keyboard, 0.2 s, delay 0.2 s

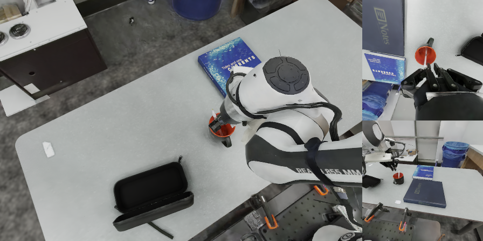R 120 620 263, -13 97 19, -74 3 -67, 13. Camera 768, 0 92 39, 100 0 0

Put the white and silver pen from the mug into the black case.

> a1 f15 w3 z10
